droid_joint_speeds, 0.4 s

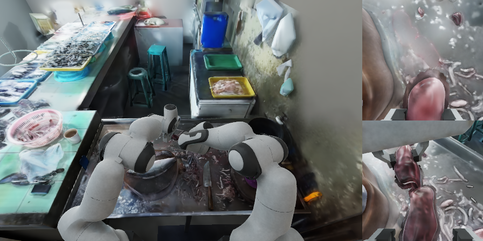R joints 4 31 23 -120 25 175 -9, 597 -37 200, 32 38 -87, 77 -64 0, 52. L joints -29 42 10 -92 -9 133 -39, 648 77 173, 0 0 -100, 93 -37 0, 30. Camera -86 -12 1129, 68 2 -73, 4 -100 1

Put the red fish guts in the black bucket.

[0.03, 0.05, -0.02, 0.04, -0.02, 0.01, 0.02, 0.30, -0.01, -0.01, 0.01, -0.01, 0.00, 0.01, 0.00, 0.63]
